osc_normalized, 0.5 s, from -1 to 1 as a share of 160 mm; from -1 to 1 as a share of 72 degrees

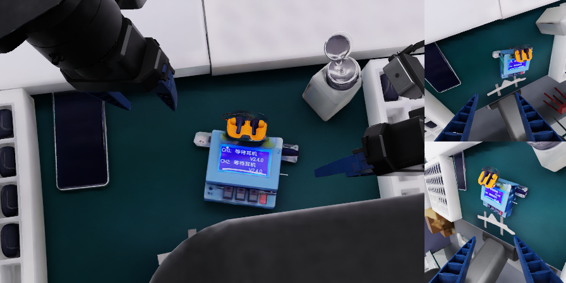R 225 -157 154, 0 67 -74, 0 -74 -67, 60. L 337 67 185, -22 -29 -93, -24 -91 34, 59. Camera 136 16 864, 21 -3 -98, -14 -99 0

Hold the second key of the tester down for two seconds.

done
